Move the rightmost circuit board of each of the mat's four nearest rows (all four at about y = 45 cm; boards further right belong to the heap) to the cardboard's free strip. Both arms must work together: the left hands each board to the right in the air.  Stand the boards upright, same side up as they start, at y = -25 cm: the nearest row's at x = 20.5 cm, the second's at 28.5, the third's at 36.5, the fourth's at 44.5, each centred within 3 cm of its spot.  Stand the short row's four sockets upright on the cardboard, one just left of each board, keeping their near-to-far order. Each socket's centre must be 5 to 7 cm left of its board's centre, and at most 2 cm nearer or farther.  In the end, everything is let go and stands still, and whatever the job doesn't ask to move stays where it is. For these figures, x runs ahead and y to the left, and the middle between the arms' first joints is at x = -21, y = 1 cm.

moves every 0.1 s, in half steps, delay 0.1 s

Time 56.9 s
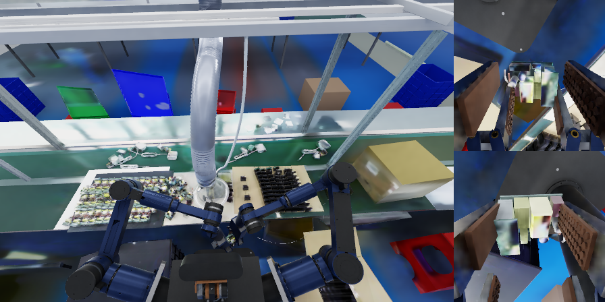C549 R502766317484598490555501417046 L493758311516598510446500584053

hold
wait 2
R502500517496504502500
R507500561492514507500
R524504615486528513500
R560516661482540515500
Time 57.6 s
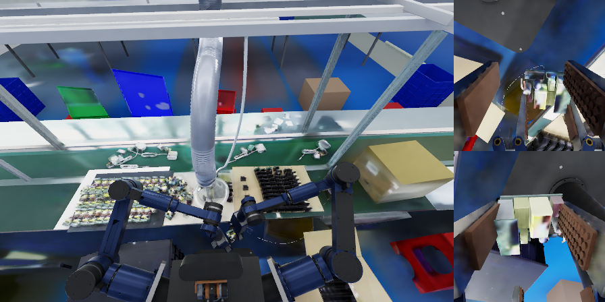C549 R503766327479597487549499413046 L493757311516598510446500584053

R609534689483546513500
R655550685487548511500
R681556656492546507500
R670550613495538502500
R616532563498524499500
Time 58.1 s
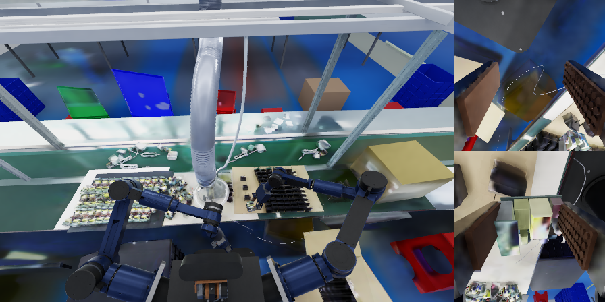C549 R538777371464592488513492401046 L493757311516598510446500584053

R545512521500508500500
R510502503
hold
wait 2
R500526500499502497500
R502574501500502496500
